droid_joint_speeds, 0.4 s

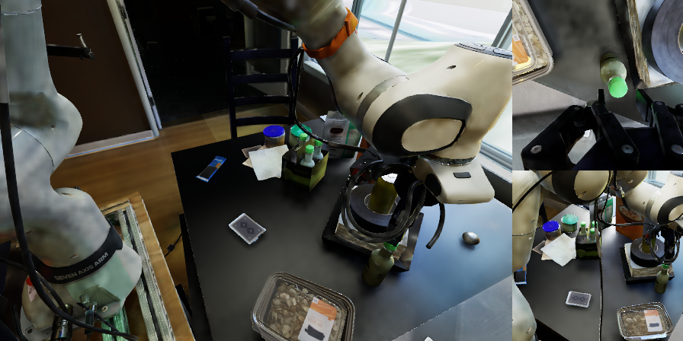R joints -29 23 1 -115 -4 139 52, 537 -293 194, 0 -3 -100, 97 24 -1, 41. Camera 142 -403 627, 39 65 -65, 85 -53 -2

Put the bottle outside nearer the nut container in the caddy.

[0.02, 0.00, -0.03, 0.01, 0.03, 0.00, -0.02, 0.53]
